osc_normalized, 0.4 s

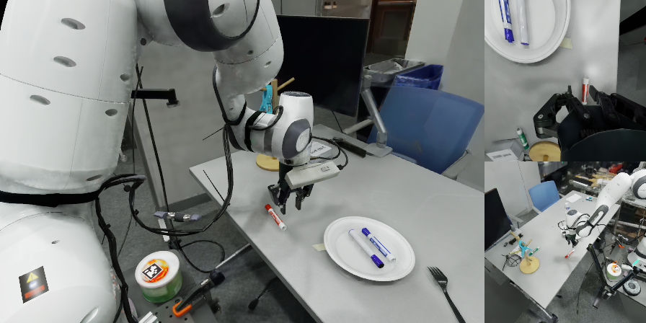R 527 177 69, -2 0 -100, -98 20 2, 48. Camera 82 -313 622, 44 74 -51, 84 -54 -6

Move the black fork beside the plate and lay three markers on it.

[-0.061, 0.122, -0.004, -0.003, 0.005, 0.010, -0.09]
